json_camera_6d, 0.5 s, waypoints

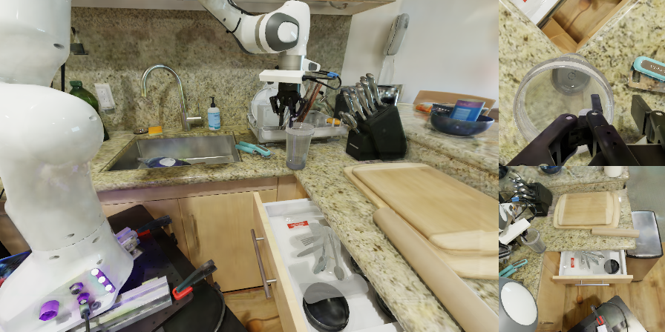R 134 -155 741, -1 89 46, -82 -27 51, 36. Camera 368, 0 -89 -46
{"arm": {"position": [0.134, -0.155, 0.741], "rotation": [-0.573, 0.375, -0.729, -0.820, -0.268, 0.506], "gripper": 0.036}}

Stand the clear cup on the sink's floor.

{"arm": {"position": [0.140, -0.147, 0.748], "rotation": [-0.574, 0.380, -0.726, -0.819, -0.261, 0.511], "gripper": 0.000}}
